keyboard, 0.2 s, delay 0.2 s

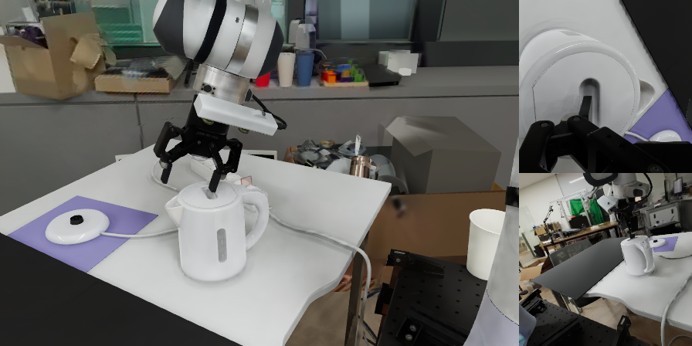R -128 344 689, -33 93 -16, -86 -36 -37, 88. Camera 529, 0 42 91, 100 0 0

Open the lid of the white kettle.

> w1
